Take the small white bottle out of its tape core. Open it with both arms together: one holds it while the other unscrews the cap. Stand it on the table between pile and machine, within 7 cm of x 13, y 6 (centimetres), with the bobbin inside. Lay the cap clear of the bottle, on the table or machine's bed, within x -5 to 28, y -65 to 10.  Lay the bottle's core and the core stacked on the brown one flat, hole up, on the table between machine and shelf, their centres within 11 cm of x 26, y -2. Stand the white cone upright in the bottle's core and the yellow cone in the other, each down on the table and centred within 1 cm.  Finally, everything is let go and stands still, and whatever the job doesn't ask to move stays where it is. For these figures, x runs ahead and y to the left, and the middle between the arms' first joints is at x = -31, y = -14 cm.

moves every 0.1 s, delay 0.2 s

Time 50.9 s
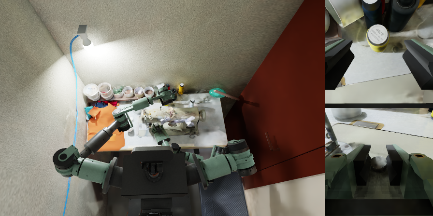C561 R481852405465539585593500538019e586820320 L502816448506591541599500486057e431753378

R504490488 L501518508e501498500
R508490477 L501520509e503496499
R511491469 L501522510
R509493464 L502517508
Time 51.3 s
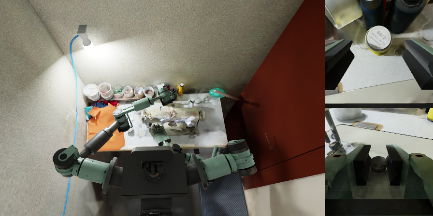C561 R484849400465540585593500538019e589821316 L503824451506591541599500486057e432753377

R507493462500498500500 L502513506
R493492467500494500500 L502508504
R479491475500492500500 L501505502
R463489484500489500500e489500500 L500502501500500500475
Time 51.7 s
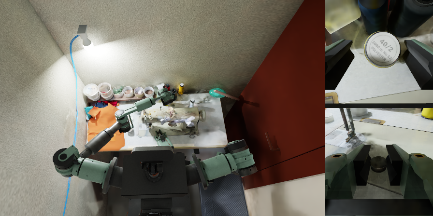C561 R486846385463540584591499541019e592822309 L502830455506591541599500487057e435753375

R452487490500487500500e482500509 L500500501500500500475
R448485497499488500500 L500500500500501500482
R447485503498489499500 L500500500500501500494
R447485510497492499500 L500501500500500500494
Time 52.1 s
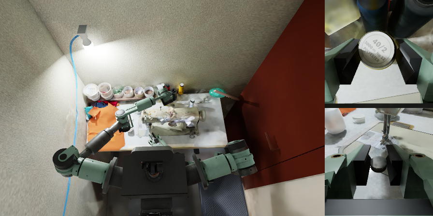C561 R468842379449542575582499557019e585821312 L502830455506591541599500486039e435752375

R447484515496494499500 L500500500500500500494e498493504
R454486515496495498500 L500500500500500500504e497491505
R460487515497496498500
R472490510498497499500
